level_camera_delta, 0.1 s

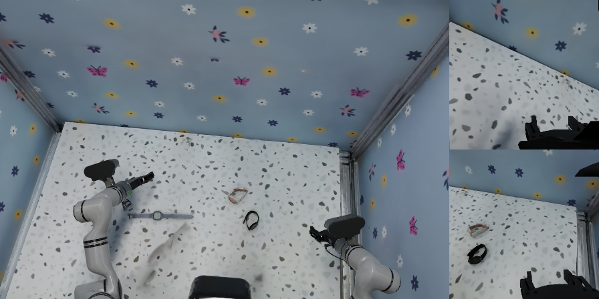R 334 1166 279, -14 82 55, 98 1 22, 62. L -258 1191 453, 20 79 58, 92 -35 15, 62. Camera 1305, 2 90 43, 100 -2 0

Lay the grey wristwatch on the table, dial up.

L503505490489487494495
